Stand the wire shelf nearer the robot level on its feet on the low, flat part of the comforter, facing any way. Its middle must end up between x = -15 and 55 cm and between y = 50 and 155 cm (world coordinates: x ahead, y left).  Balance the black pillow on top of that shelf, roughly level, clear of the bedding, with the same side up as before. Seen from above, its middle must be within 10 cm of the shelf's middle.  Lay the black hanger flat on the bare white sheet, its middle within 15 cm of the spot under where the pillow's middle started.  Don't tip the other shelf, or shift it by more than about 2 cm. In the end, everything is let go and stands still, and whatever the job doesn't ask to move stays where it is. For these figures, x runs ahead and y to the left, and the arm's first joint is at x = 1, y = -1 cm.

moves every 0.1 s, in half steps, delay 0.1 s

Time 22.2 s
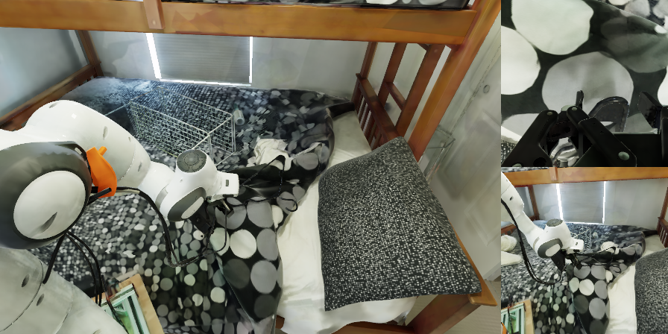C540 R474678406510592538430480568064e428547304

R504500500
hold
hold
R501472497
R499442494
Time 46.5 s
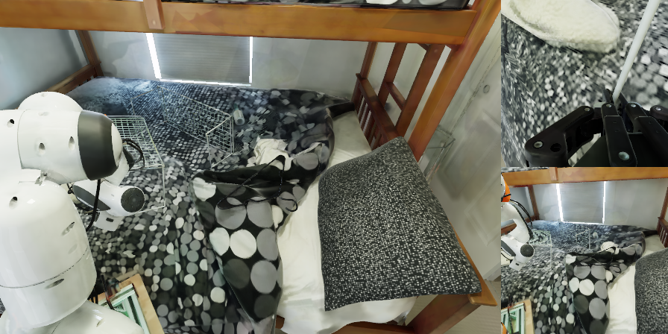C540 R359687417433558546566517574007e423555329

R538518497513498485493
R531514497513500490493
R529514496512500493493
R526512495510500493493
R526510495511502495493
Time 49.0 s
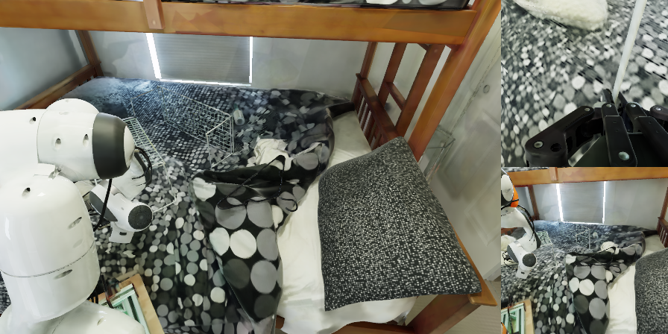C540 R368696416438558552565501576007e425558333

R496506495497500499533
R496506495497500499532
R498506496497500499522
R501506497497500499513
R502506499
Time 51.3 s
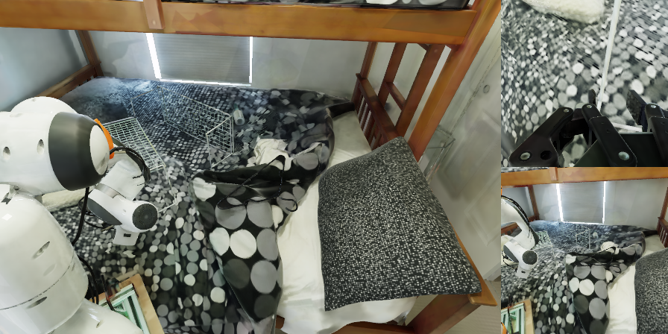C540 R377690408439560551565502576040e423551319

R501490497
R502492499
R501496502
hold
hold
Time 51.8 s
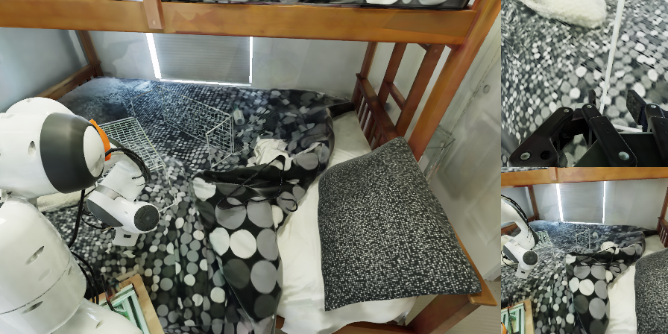C540 R377688407438559552565502576040e422550317

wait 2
R536472493500500500507
R572442486500500500507
R609414481502502499510
R627394475
R634388472505506502507
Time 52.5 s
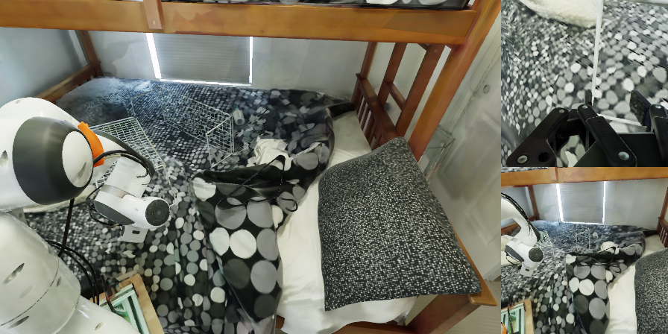C540 R386682406437559550564504577049e421549310

R631390471504510505500
R619406478506512508509
R605424485507514510506
R593438494507514510505
R569458498504512509500
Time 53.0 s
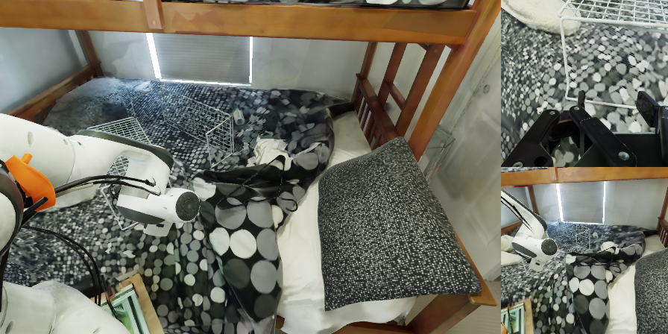C540 R409666403438556555568504573061e417546290

R570462504505514511506
R576462508506514513506
R588460512506518515505
R578464514507514510500
R582462519507516512506
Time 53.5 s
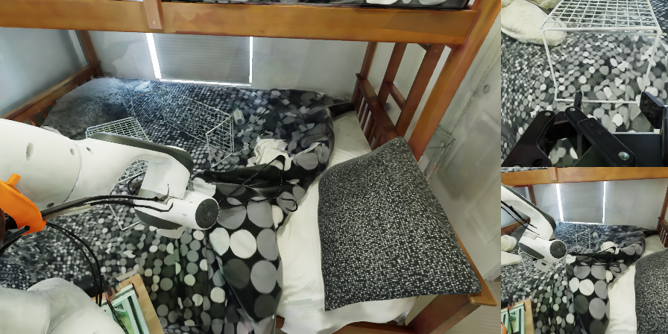C540 R422660402439550561574509567067e417547287

R586458521507516512506
R596454526508518514505
R583462525507514510500
R587464525505516511506
R593466523506516513506
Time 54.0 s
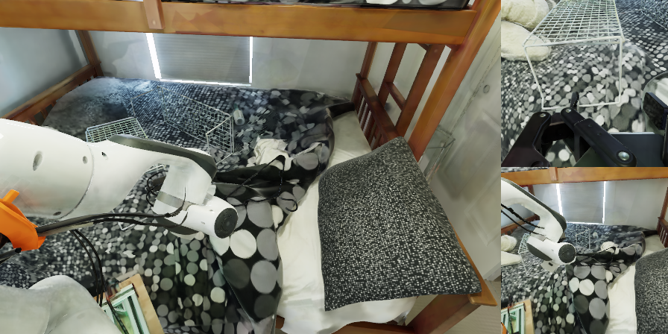C540 R435653402441543569579513560073e418546287

R604464524506518515506
R591474524506514513500
R596478519506516513505
R600482515505518515505
R611482510505520517500
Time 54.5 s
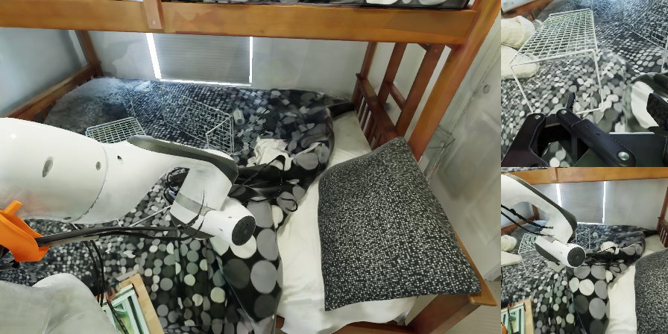C540 R448647403445536575583518552082e421546288

R598486510506516513500
R601492502506518513500
R603498496505520515500
R613498490505522517500
R599500492506520515500
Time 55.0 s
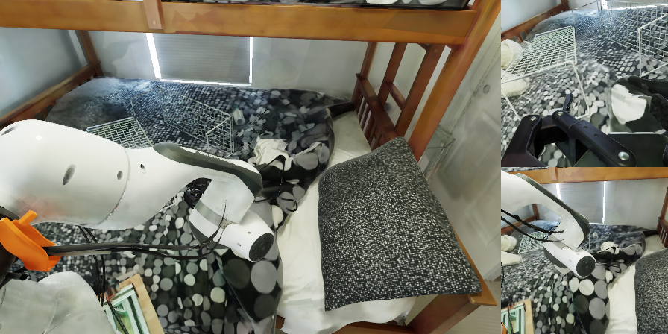C540 R463644401451528582586526543085e425546290

R601506486506520515500
R602512479507522516500
R611514473506526519500
R598514479506522515500
R598518475506524515500
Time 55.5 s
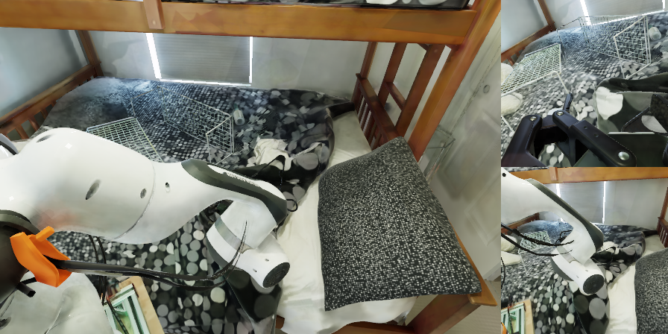C540 R476644394458521588588534534085e430546292

R599520472506524515500
R608524464507528516500
R596522471506524515500
R599526468506524515500
R602528464506526515500
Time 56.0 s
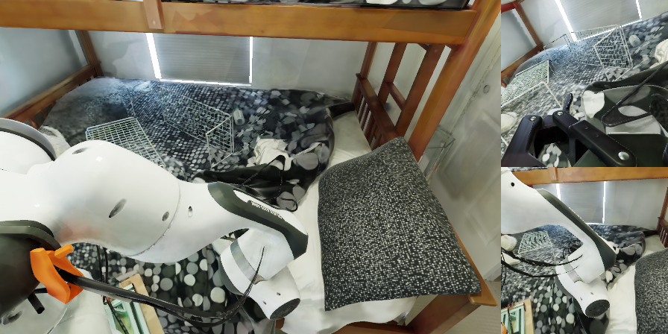C540 R487646386467514593587543525085e436547293

R611530458507528516500
R598528466506524513500
R601530462506524515500
R604532459505526515500
R614534452505528517500
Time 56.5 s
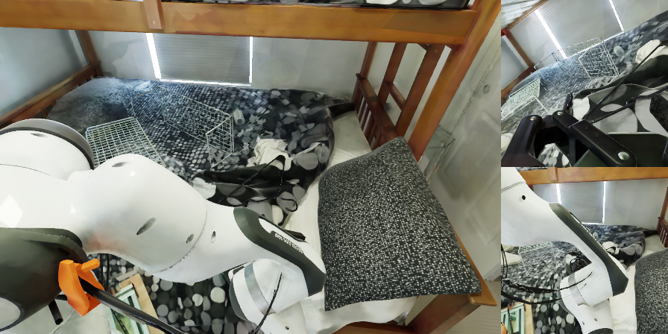C540 R498649378477507597584552516085e443549295

R600532459503524512500
R601534456504524514500
R604536454504526514500
R613538449505528515500
R599538457503524512500
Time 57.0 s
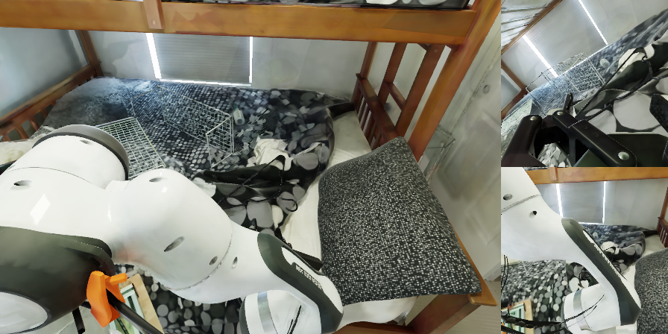C540 R511651370489502599579561508085e451551297

R599540452502524514500
R602542449502526514500
R610544443503528516500
R597540451503524512500
R596548449503524512500
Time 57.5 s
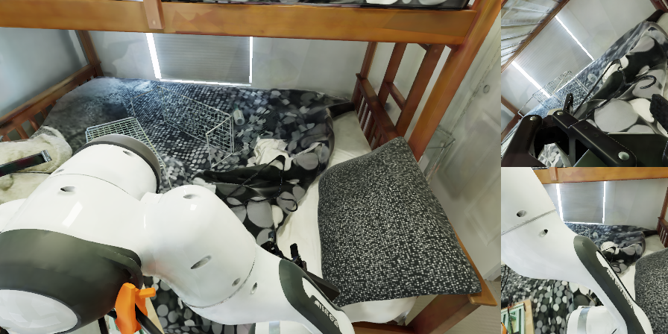C540 R523654361502498600572569500085e458554297

R597556447501524513500
R603564442502526514500
R589560450500522511500
R585570450500522511500
R583580451500522511500
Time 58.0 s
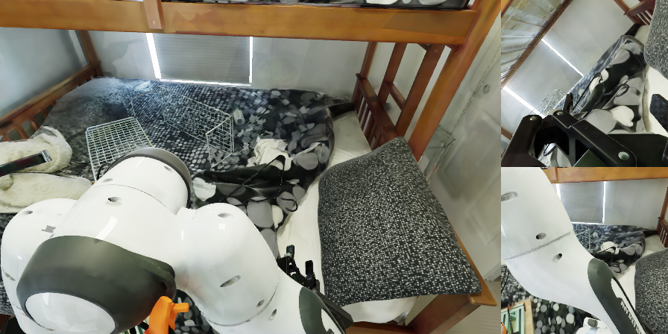C540 R534660353514496599565576494085e467559298

R585590445501522513500
R574580455500518509500
R568590457500518509500
R565600459499516507500
R565610459499518507500
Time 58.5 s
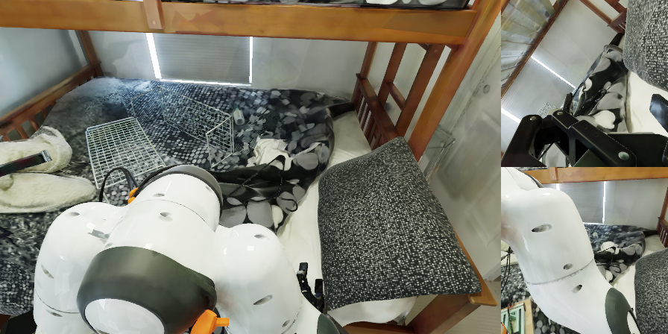C540 R542669345524495597557582490085e476566298

R557598466498514505500
R552604469500514504500
R548610470500512504500
R545620469499514503500
R541606473498512501500
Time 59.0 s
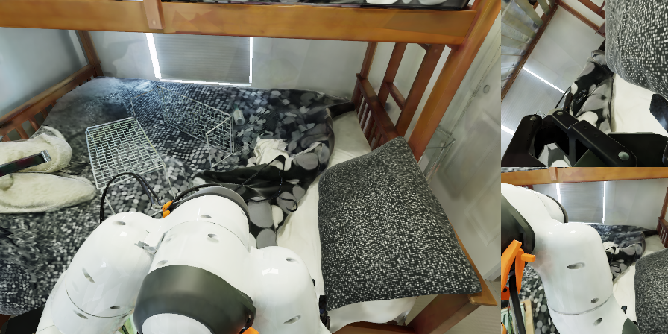C540 R547682340530495595551585488085e486576298

R540610472498512501500
R539614470497512499500
R539620470497512499500
R536608471497512497500
R533604475497510497500
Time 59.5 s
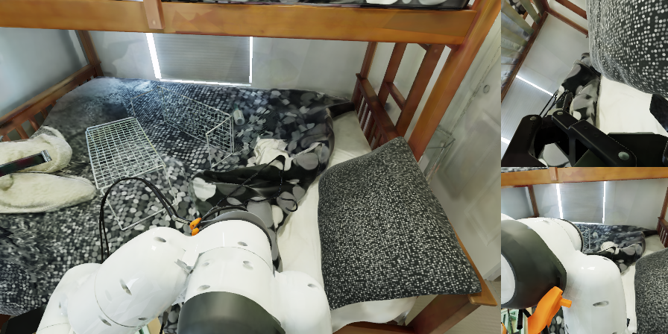C540 R550697336535496594545588487085e494587296

R532594477496510495500
R530586478496510495500
R527578482495510493500
R525572482495510493500
R521566484495508493500
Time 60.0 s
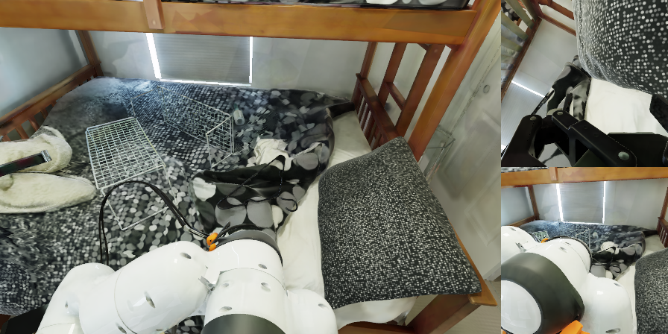C540 R552707334538496593542590487085e499596295

R520560485493508494500
R520558485493508494500
R520556485493508494500
R520556485495508493500
R519554488495508493500
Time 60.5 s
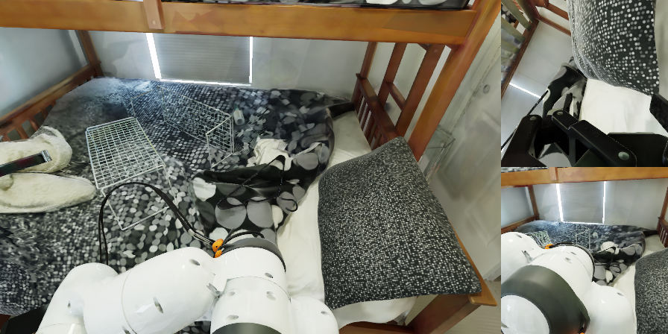C540 R553711332539496592541590487085e500600294

R517548488495508493500
R516544491492508492500
R516538491492506492500
R516536491492506492500
R516536491492506492500
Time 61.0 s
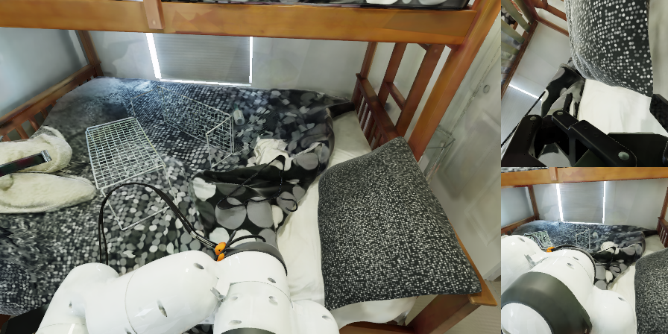C540 R554713332539496592541590487085e501602293

R511536491493506494500
R506530493494504496500
R503520497
R502510499
R503502501
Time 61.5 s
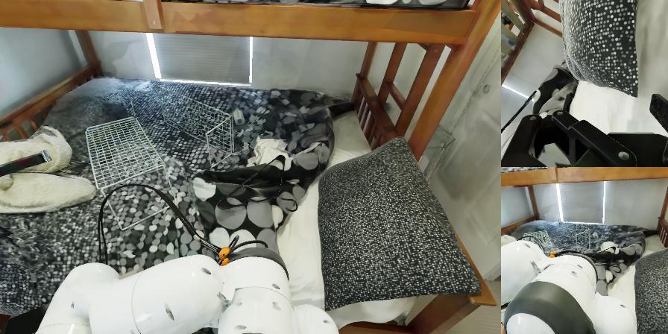C540 R555717331542496591543589484085e502606293

R503496503
R501494502
R500494500
R498494501
R498494501
R498494501
R498494501
R498494501
R496496500
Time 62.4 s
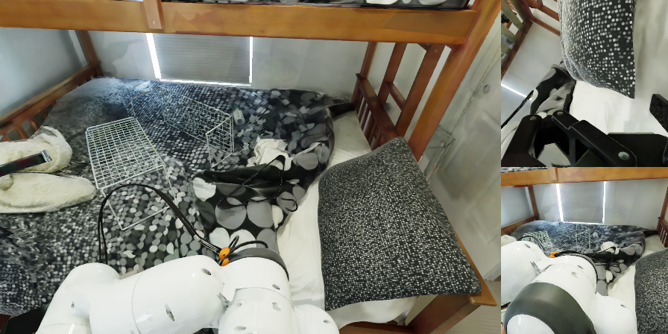C540 R556718331542497591544588483085e502606293

R496496500
R496498500
R496498500
hold
hold
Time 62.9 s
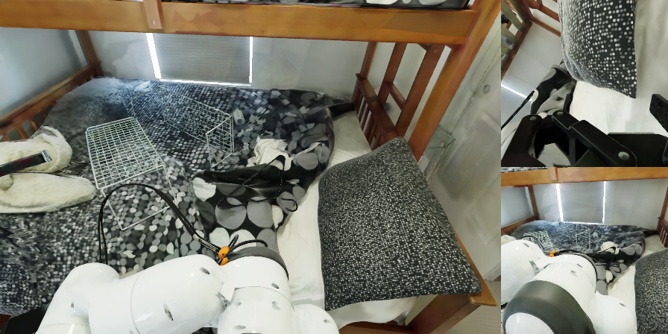C540 R555717331542497591544588482085e502605293

hold
hold
R516508521509492496500
R534516542516486493500
R548526560523480488500
R556538567529476485500
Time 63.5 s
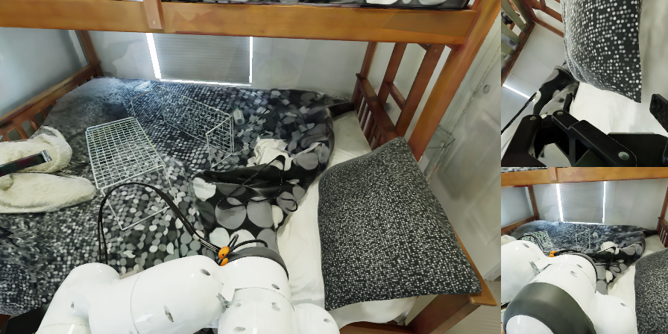C540 R558716334540494591545588486085e502607293

R549544568531474486500
R542542562533474486500
R525536542526478489500
R514526537524478490500
R506516534522480490500
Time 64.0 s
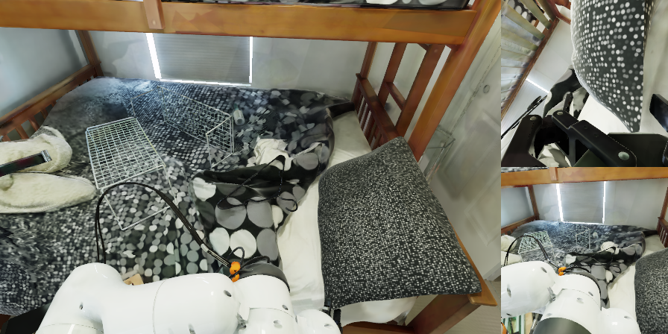C540 R567720346530481594551586501085e505621293

R504508535520480491500
R498508525516484493500
R493508523515484494500
R489508520514486496500
R486508519514486496500
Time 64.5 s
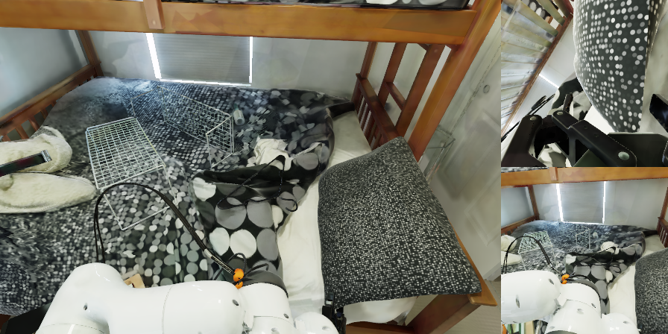C540 R570720352523475594554584510085e505629293

R486508519514486496500
R485508520514486496500
R485508520514486496500
R484510518511486495500
R481512512511488495460
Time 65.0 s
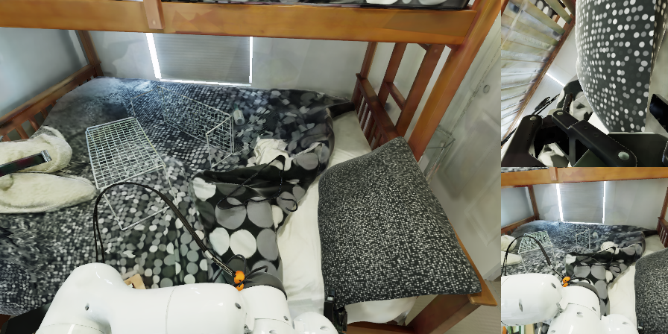C540 R571719356520471594554583514085e505632294

R479512507509490496460
R477514503508490499460
R477514503508490499460
R477512503508490499460
R479510503508492499460
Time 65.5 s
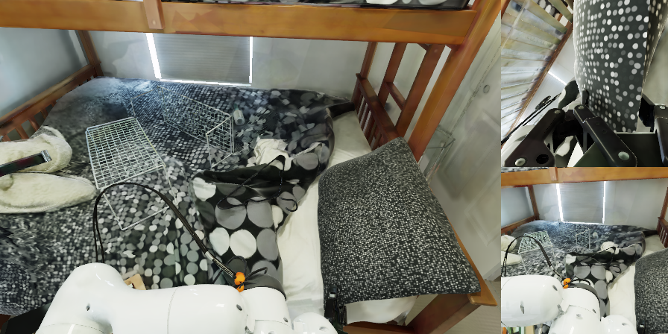C540 R572719357518470594554582515051e505634294

R481506502508492499460
R485502500508494499460
R491498500505494498460
R494498501
R496498500
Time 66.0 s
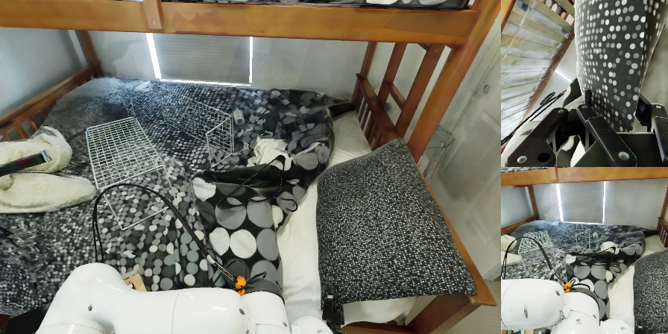C540 R570720357515467593554582520048e504638293

R496498502
R496498502
hold
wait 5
R500482489497502497490
R501466478494502496490
